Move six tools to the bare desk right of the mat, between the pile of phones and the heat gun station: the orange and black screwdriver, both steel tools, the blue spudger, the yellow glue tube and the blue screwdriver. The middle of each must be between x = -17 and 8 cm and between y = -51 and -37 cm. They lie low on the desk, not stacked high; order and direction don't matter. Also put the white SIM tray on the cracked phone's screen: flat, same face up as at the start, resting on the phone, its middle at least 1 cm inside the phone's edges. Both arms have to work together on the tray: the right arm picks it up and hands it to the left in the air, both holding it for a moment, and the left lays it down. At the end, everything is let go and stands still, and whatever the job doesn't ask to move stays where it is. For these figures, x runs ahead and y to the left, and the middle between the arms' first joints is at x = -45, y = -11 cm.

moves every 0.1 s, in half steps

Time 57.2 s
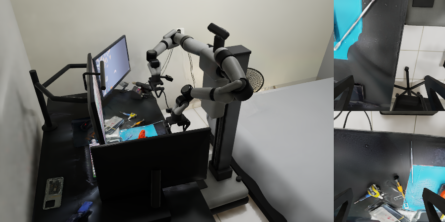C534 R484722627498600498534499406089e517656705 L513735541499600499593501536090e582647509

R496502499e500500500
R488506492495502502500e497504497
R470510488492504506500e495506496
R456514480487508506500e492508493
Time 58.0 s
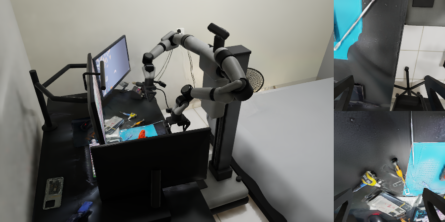C534 R469730622489598484530488405089e514658702 L513735541499600499593501536090e582647509

R428528470481498517500e479508476
R427530472483494517500e478506473
R431528474484490520500e476504471
R439530474487484519500e477502469
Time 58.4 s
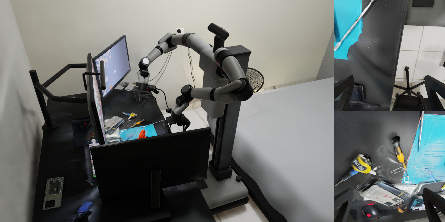C534 R456737618479594473537482409089e510659697 L513735541499600499593501536090e582647509

R446532479491478518500e476500466
R453530483493472519500e477496464
R462528487497468516500e477492464
R470526496502466513500e479490463
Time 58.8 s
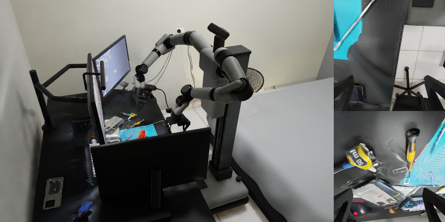C534 R448746618476591467556485418089e506658690 L513735541499600499593501536090e582647509

R477524500504462512500e479488463
R483520505507460511500e483488464
R487516512510462508500e484488467
R490512516513464505500e486486468
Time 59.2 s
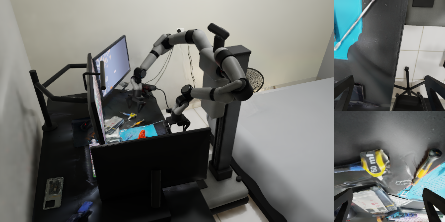C534 R446751623481593468576494435089e503655684 L513735541499600499593501536090e582647509

R491508518514466503500e487488470
R492504516512470502500e490488473
R493502514510476501500e493490478
R497500509508482501500e493494483
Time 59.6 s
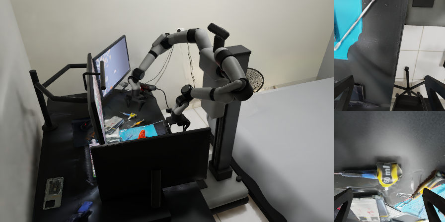C534 R445753629486596474586499449089e501653680 L513735541499600499593501536090e582647509

R497498501504488501500e495496490
R498500495500492500500e496500492
R498500493
R500500494
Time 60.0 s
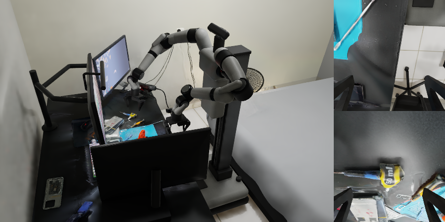C534 R445753629486596475588500452089e501652679 L513735541499600499593501536090e582647509

R501500492
R501500492
R500500494
hold
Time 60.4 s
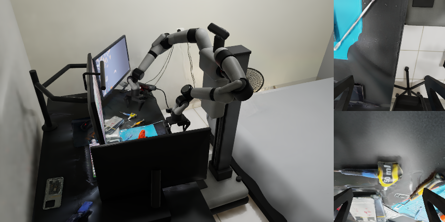C534 R445753628487596474588500453089e501653679 L513735541499600499593501536090e582647509

hold
hold
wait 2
R502510501500504500464
R502520501500506500464
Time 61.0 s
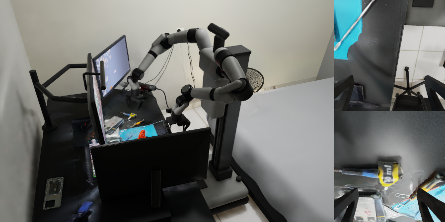C534 R445753628486596475588500453064e501653678 L513735541499600499593501536090e582647509

R503526499500506500479
R504530499
R501518496e496500486
R498514499e495496483
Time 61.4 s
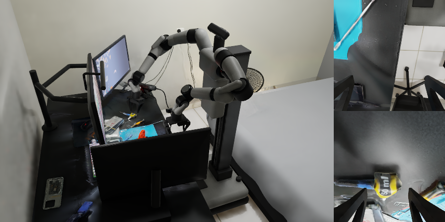C534 R446758629487596475588499452052e500655677 L513735541499600499593501536090e582647509

R494512498
R491510495
R497514497
R498516499
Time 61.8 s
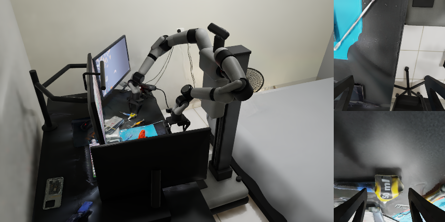C534 R446760628487596475587499452052e499655675 L513735541499600499593501536090e582647509

R498518499
R496514499
R496512499e496498486
R496510499e496496486
